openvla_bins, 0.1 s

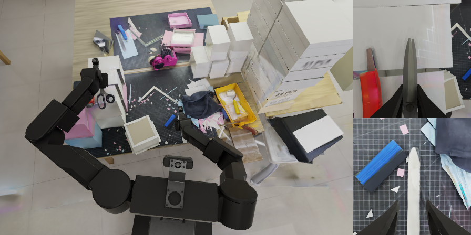R 33 47 1337, -8 7 99, 98 -17 9, 38. L -383 -166 1101, -6 12 99, 99 -9 7, 18. Camera 1266, 2 -46 -89

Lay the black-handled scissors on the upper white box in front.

128 128 128 128 128 128 100 128 128 128 127 127 128 10
